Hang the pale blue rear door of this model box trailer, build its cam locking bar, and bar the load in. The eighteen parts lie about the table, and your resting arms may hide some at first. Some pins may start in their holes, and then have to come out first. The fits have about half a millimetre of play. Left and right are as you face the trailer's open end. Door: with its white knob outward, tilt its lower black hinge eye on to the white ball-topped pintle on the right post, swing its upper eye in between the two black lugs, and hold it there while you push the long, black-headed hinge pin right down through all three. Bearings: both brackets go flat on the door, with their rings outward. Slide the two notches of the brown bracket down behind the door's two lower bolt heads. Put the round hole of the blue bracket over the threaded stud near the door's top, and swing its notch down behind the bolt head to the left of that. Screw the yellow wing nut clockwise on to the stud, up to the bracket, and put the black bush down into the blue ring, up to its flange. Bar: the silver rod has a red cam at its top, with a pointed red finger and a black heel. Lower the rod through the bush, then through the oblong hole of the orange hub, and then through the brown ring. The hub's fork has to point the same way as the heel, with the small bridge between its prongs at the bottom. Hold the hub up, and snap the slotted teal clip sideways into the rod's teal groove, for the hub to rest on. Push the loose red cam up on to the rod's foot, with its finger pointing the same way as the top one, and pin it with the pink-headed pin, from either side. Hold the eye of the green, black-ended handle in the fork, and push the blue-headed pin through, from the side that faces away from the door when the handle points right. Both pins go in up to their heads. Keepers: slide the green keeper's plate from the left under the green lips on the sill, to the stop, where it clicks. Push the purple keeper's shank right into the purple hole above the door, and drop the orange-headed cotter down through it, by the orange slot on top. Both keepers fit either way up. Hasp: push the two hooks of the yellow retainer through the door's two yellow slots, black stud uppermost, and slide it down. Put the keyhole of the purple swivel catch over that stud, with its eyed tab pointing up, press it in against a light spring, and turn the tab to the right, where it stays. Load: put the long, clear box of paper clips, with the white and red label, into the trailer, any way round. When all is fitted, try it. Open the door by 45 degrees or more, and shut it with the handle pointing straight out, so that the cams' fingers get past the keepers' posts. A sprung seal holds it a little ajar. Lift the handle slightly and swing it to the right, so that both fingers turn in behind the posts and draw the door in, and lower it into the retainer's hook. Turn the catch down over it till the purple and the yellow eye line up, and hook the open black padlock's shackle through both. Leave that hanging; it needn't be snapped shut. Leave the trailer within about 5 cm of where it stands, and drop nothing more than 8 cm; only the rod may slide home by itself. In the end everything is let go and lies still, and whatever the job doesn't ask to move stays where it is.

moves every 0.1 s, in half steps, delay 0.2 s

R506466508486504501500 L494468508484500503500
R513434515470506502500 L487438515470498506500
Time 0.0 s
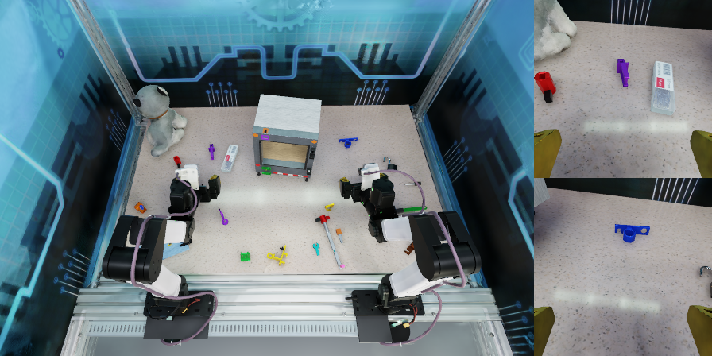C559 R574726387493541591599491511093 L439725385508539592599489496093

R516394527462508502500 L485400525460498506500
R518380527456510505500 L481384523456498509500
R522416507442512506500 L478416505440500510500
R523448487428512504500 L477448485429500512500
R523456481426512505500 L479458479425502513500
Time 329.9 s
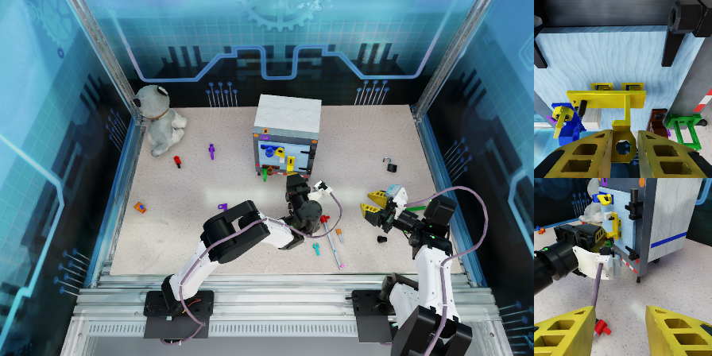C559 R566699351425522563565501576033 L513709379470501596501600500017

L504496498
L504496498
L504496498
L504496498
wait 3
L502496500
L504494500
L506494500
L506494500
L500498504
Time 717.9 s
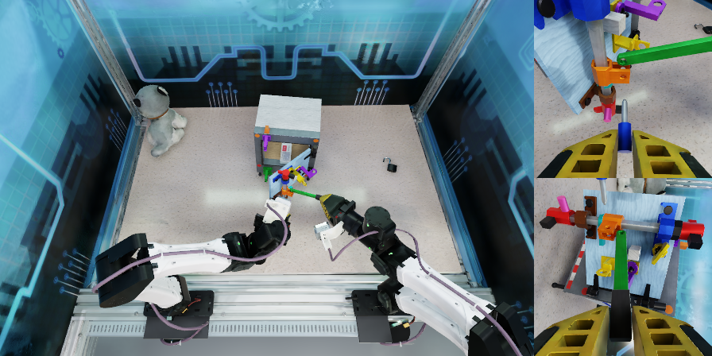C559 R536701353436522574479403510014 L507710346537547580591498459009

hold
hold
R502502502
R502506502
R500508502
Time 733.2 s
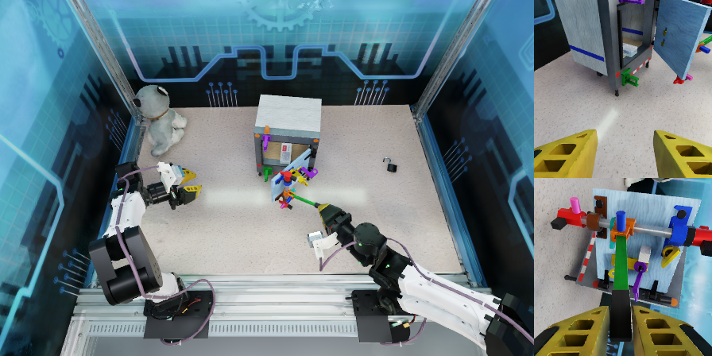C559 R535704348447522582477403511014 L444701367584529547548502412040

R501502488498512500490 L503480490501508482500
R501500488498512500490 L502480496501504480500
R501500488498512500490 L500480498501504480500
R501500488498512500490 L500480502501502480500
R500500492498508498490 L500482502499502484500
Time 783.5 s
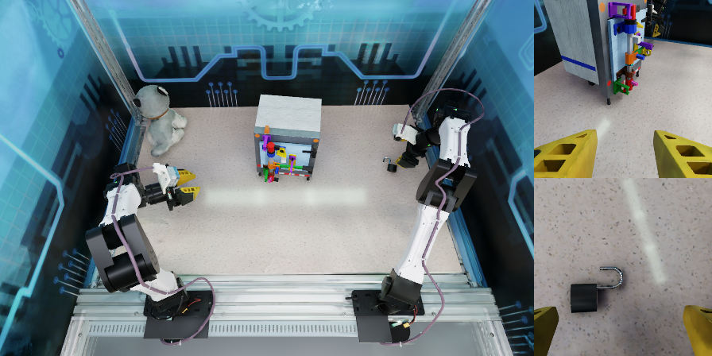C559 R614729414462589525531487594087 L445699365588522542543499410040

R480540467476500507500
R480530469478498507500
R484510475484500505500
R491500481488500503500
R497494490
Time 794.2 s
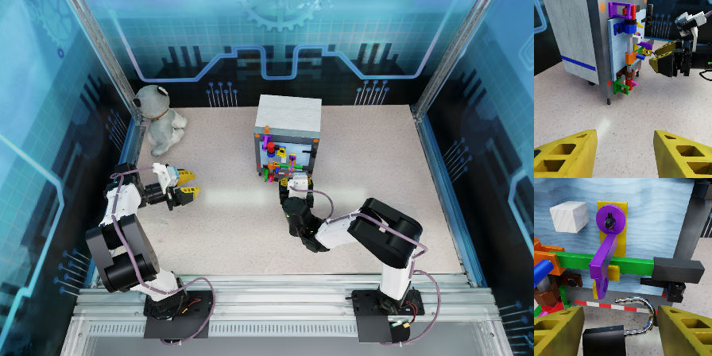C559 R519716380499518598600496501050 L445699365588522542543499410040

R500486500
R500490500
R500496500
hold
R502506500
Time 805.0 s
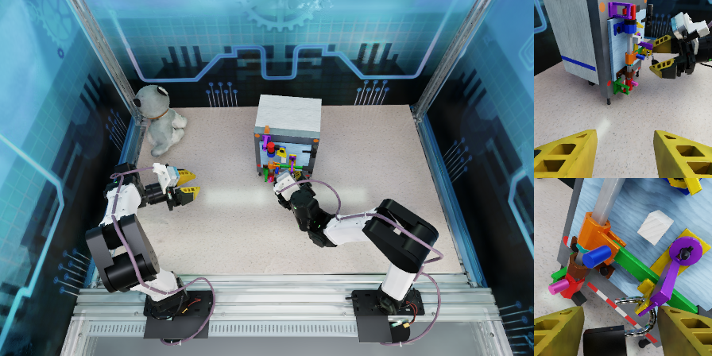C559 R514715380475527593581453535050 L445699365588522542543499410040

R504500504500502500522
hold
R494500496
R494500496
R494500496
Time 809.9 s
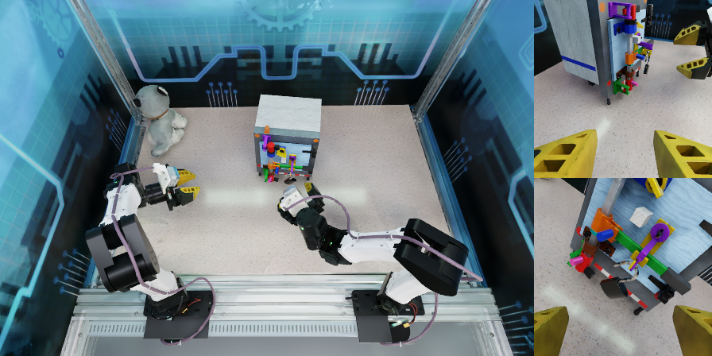C559 R518711365476527593581452534073 L445699365588522542543499410040

done
